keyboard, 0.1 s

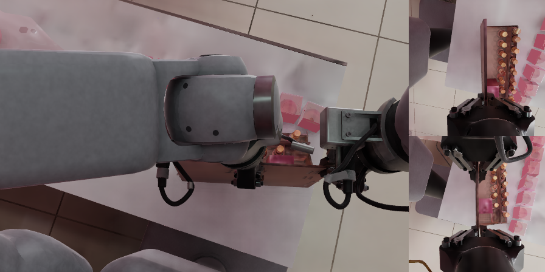R 172 644 86, -15 99 -4, 5 5 100, 4. L 76 650 90, 24 97 -6, 7 4 100, 4. Camera 850, -2 98 22, 100 2 0

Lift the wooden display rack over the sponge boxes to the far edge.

R> a2 r13 w4 e2 x4 L> a1 r13 w7 e2 x4
